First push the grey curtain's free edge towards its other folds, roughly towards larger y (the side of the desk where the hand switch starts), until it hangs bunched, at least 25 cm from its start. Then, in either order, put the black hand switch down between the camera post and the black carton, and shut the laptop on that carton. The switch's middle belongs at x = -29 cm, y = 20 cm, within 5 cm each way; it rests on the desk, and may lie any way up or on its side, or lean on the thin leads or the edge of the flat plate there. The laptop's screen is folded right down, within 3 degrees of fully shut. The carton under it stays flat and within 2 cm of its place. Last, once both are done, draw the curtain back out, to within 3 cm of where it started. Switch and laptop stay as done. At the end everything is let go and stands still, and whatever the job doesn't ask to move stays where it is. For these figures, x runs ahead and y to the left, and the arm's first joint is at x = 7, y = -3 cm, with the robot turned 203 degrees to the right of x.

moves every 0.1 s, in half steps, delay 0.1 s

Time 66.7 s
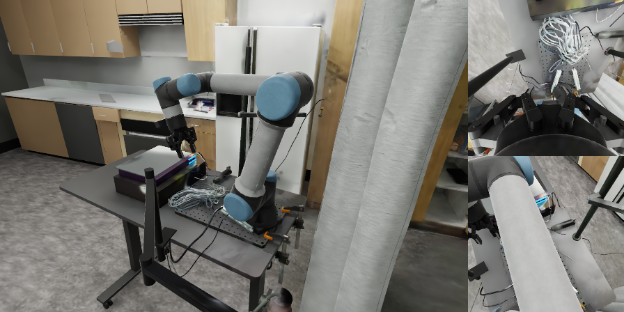C524 R448608495535593485548496588059

R424406316476404467500
R432404285475394463500
R449426323482416471500
R465430304482414468500
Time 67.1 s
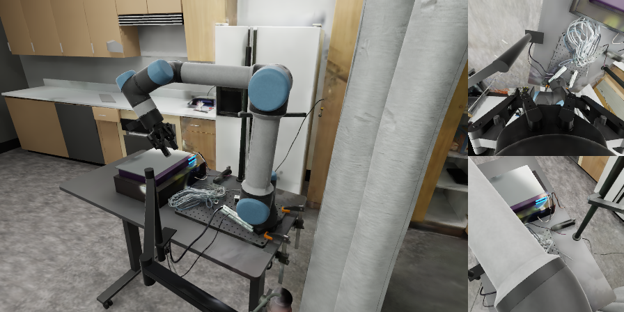C524 R439597473551586494510501600059

R482434291485412465500
R499436268485406462500
R519440253487404458500
R521456307491426468500
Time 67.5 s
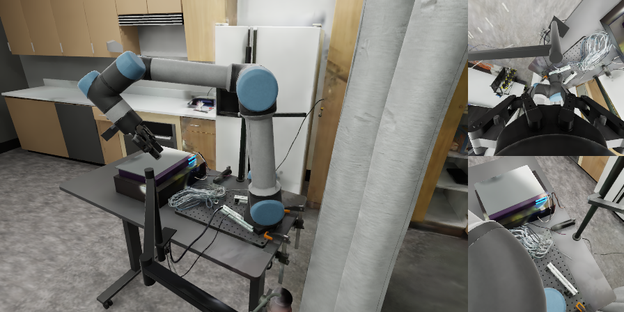C524 R437590448562578510474509596059

R538462311493428468500
R550468322495432470500
R563472321495434470500
R571476330497436470500
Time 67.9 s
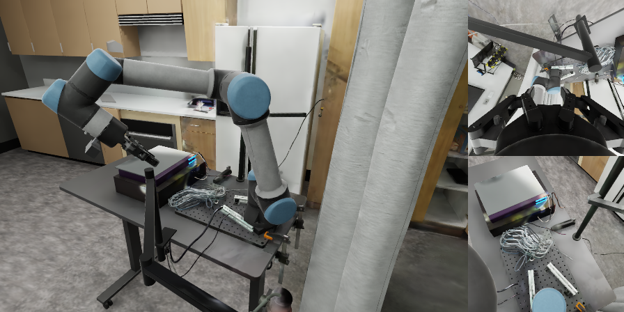C524 R442585426567569527448517584059

R571482348497444473500
R565486378498454477500
R549490411499466484500
R533494444499478490500
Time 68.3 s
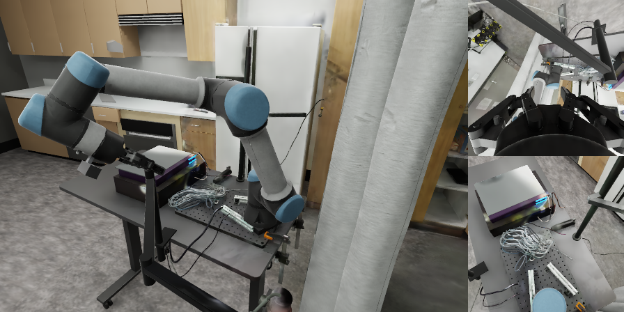C524 R449584410566563540434523572059

R519496467500488494500
R509496484500494497500
R506498492
R502498496
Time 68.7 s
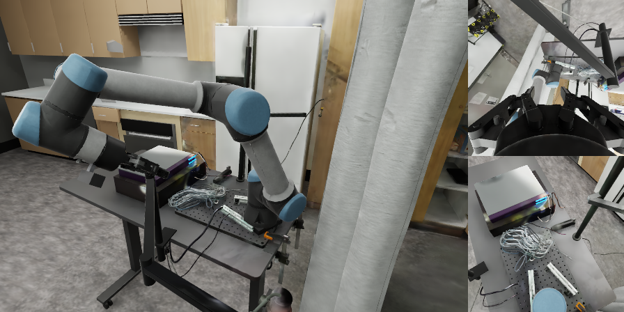C524 R452583405565561545430525567059

hold
hold
hold
hold
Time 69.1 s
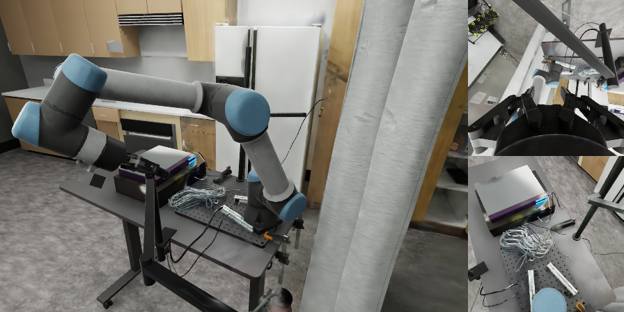C524 R452583404565561545430525567059

hold
R512496495497498500500
R542484478487494501500
R593466457473488500500
R654444435455478500500
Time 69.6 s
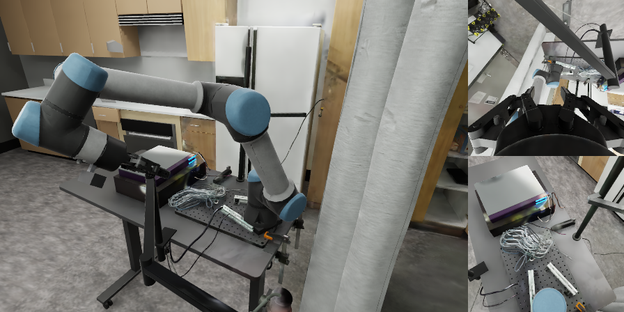C524 R453582403565562545429527565059

R721422421433468500500
R691432435443472500500
R740420436428462497500
R788408447415452495500
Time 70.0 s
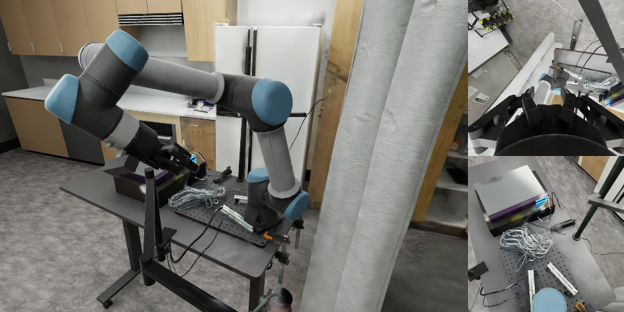C524 R477574394560571536422541548059

R740424463429460496500
R792412479413448492500
R719434493434460495500
R773420514417446491500
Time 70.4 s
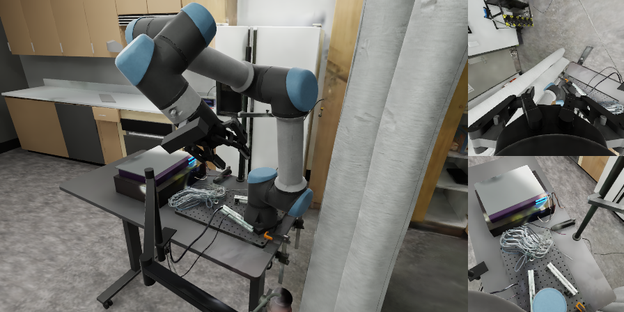C524 R509564388556580522417554517059

R710438519435458493500
R768422548417444488500
R706440545435456491500
R757426582416440487500
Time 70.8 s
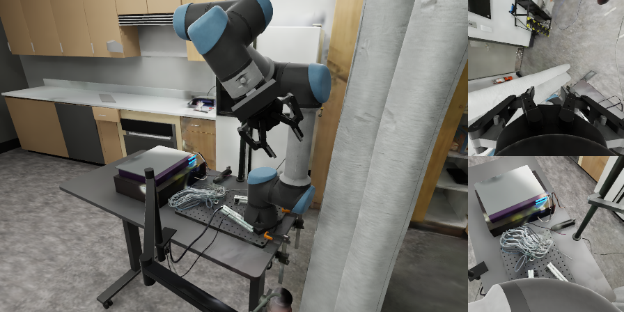C524 R537556391556582508419557483059

R697444571434452489500
R741432612416438484500
R683448591436452488500
R719438635419440481500
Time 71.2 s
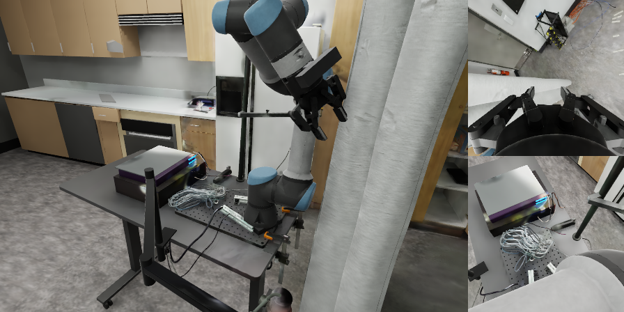C524 R564548400560580496430550449059

R664452609439454485500
R688444651426442480500
R693442684418434477500
R655454656432446480500
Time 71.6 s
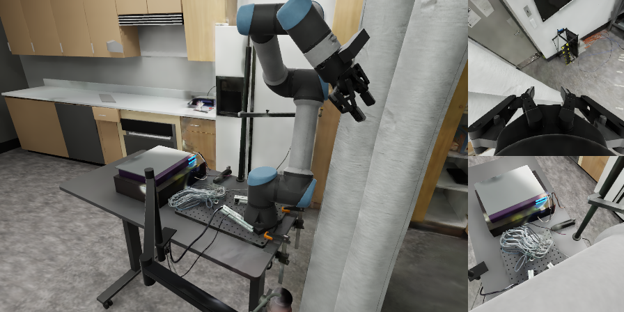C524 R586541415568573488448536422059

R650454677428442479500
R630460679432446478500
R612466671438450478500
R585474641450460483500
